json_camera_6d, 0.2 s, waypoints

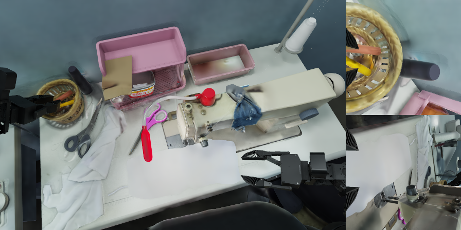R 210 155 625, -90 3 43, 16 -90 40, 49. L -406 -45 721, 31 -24 92, 89 42 -19, 26. Camera 726, 0 -40 -91
{"right": {"position": [0.210, 0.155, 0.625], "rotation": [-0.402, -0.427, -0.810, 0.160, -0.904, 0.397], "gripper": 0.049}, "left": {"position": [-0.406, -0.045, 0.721], "rotation": [0.337, -0.877, -0.343, 0.890, 0.416, -0.187], "gripper": 0.026}}

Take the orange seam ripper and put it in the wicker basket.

{"right": {"position": [0.210, 0.155, 0.625], "rotation": [-0.403, -0.428, -0.809, 0.162, -0.903, 0.397], "gripper": 0.051}, "left": {"position": [-0.412, -0.022, 0.639], "rotation": [0.340, -0.874, -0.347, 0.890, 0.418, -0.182], "gripper": 0.033}}
